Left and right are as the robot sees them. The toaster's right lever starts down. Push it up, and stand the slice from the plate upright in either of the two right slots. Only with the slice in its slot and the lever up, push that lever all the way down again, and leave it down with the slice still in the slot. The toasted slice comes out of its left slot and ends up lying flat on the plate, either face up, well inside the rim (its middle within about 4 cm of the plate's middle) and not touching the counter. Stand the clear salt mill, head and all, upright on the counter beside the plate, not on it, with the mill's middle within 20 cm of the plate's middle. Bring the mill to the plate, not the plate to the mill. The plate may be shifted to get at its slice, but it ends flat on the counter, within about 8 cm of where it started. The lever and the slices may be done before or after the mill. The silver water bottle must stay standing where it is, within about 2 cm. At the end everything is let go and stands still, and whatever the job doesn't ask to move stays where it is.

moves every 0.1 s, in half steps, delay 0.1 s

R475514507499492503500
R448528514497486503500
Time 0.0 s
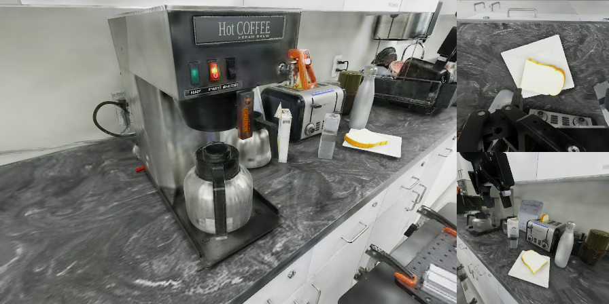C528 R643527413501597525419515444088e667465279

R425540523498478505500
R411546530496474508500
R409548531497472510500
R412548532497472510500
R412548532495472510500
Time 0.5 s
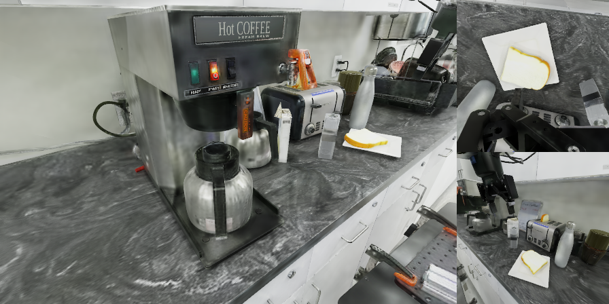C528 R630534416496597523426513434088e668462286

R412548532495472510500
R413546531495474510500
R412544534497474510495
R413544535497474510495
R414542537497474510500
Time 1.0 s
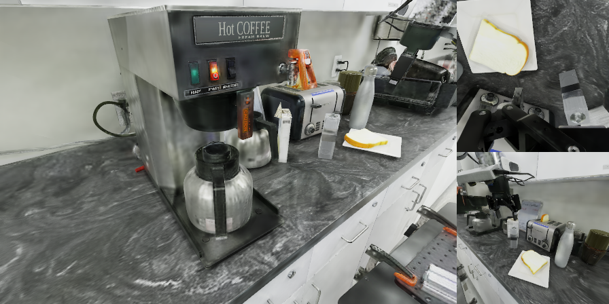C528 R615543420489598519437508423085e666457298

R414540539495474510500
R413540542495474510500
R417536542496474508500
R439526537498480505500
R446522534499484504500
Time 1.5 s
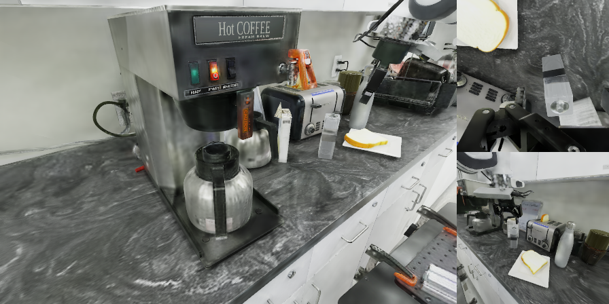C528 R600552423482597514449503414083e662453312

R454516531499486504500
R457514528500486506500
R460510525500488506500
R466508525500490506500
R469506522499492504500
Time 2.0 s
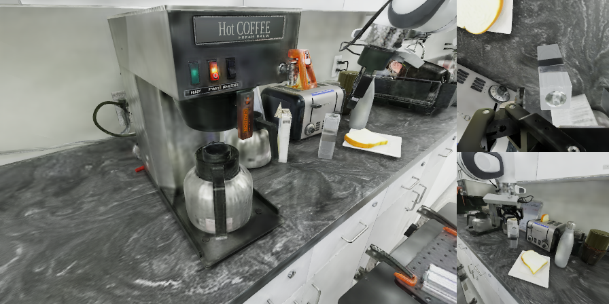C528 R592556426479597511456501410083e657451319

R474504522499492504500
R473504520499492504500
R473504520502492506500
R475504520502494506500
R481502518501494504500
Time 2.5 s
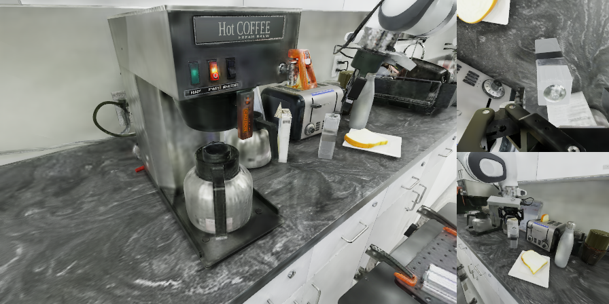C528 R589558427478597510460500408083e654450323

R486498515
R491496516
R492494513
R492494513
R491494512
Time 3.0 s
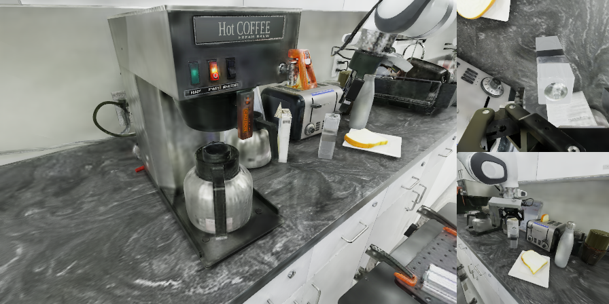C528 R588558428478597509461500408083e652450324

R493496511
R494498508
R498500505
hold
hold
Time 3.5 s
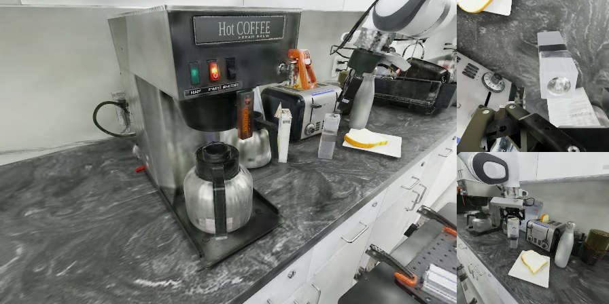C528 R587558430477597510462500408083e652450325

hold
hold
R492528501500500500492
R484556504500498500492
R480580503500496500489
R482590502499496498495
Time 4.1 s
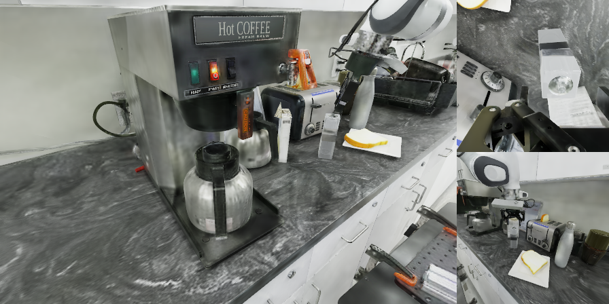C528 R584562431475596510463500407074e649450328

R485580501
R494552500
R499528498
R501510497
R502500495
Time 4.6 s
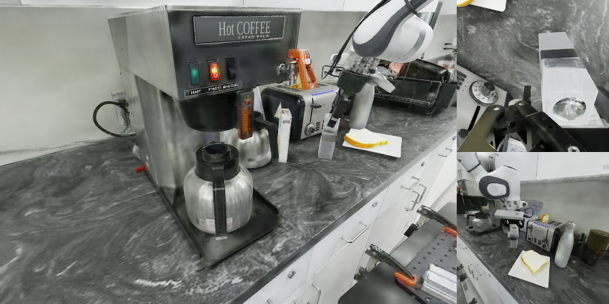C528 R583572431477597509464500407070e642451333

R501498496501500502460
R500498494501500502460
R500498494501500502460
R500498494499498503460
R502498493499498503460
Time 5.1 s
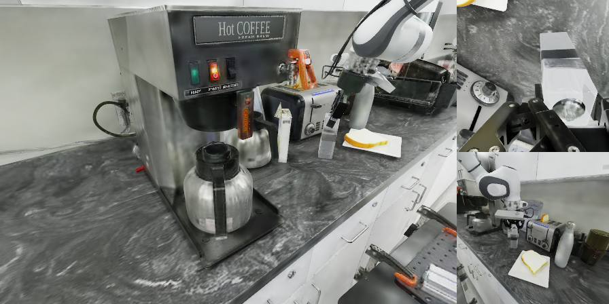C528 R583572432477597509464500407046e641451333

R502500493499500503460
R501500491500500500460
R501500491500500500460
R499500492
R500500494
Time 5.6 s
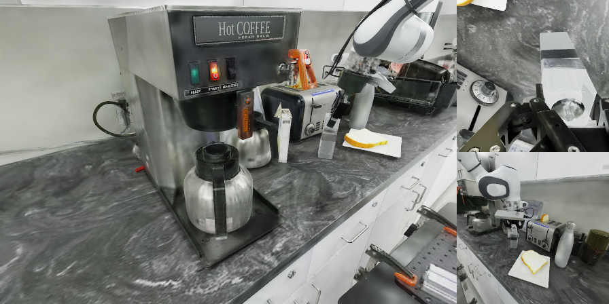C528 R583572431476597509464500407046e642451333

hold
hold
R500464500
R501430502
R501430502
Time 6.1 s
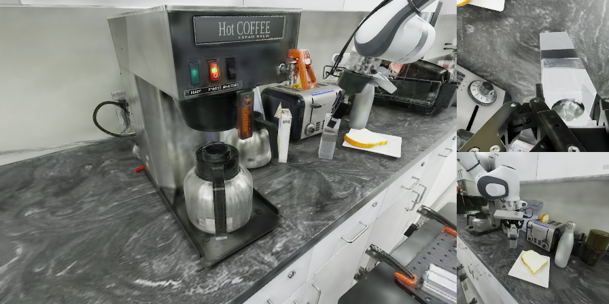C528 R583571430476597510464501407046e644450332

R501440502
R504460505
R506478506
R509488507
R507490508
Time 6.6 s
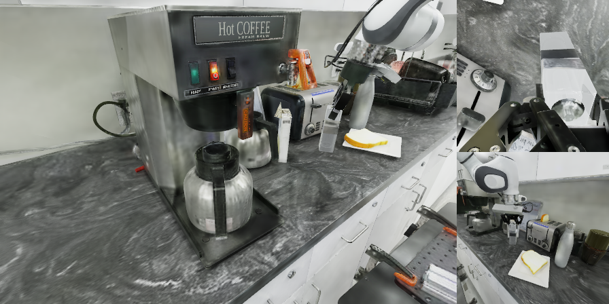C528 R582564430475596510464500407046e648450329

R503492509
R501494508
R499498504
R499502503
R499506503
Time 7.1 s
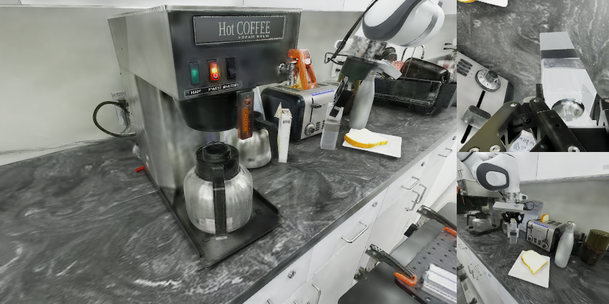C528 R583563430476597509464500407046e648450329

R499506503
R501506502
R499504503
hold
hold
hold
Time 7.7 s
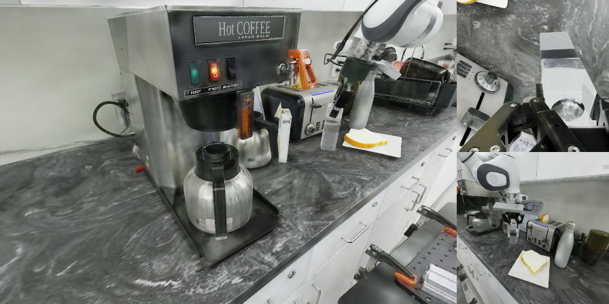C528 R583563431476597509464500407046e647450329

hold
R525498487501508502490
R552496473501516502490
R577494460501524502490
R563492456501518504490
R566490447502518506490
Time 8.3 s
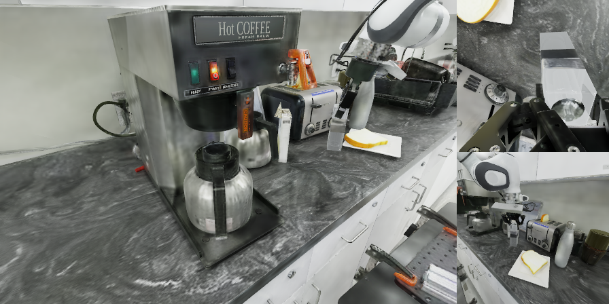C528 R591564430479597510456500410046e650450326

R568490440502520506490
R574492435502522506490
R556494444502516506490
R549502446502510506490
R540510452502506506490
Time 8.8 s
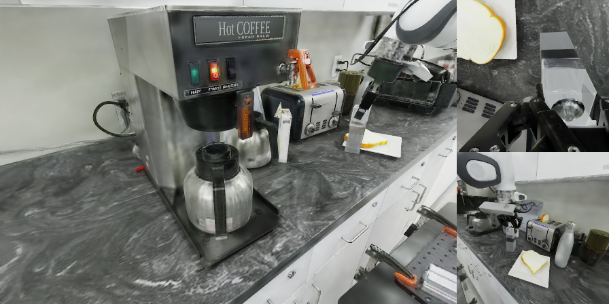C528 R602563425480597513446500416046e658451317

R539518454501504504490
R529516462503504503490
R517518471504502505490
R507520478506500504490
R502522482506500504490
